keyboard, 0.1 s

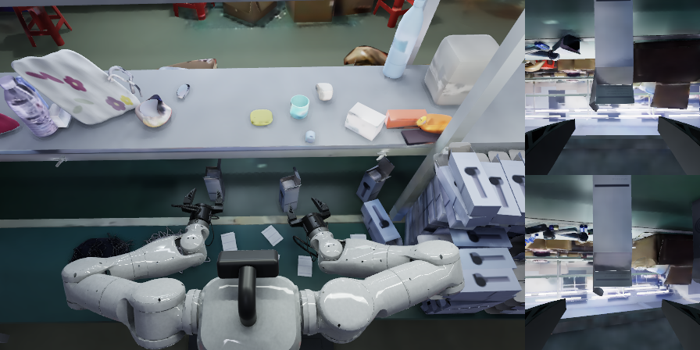R 130 1043 595, -28 26 93, -96 -1 -28, 88. L -238 1039 643, 2 21 98, -100 -1 2, 89. Camera 1290, -1 82 57, 100 2 0

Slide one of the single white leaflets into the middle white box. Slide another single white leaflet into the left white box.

-
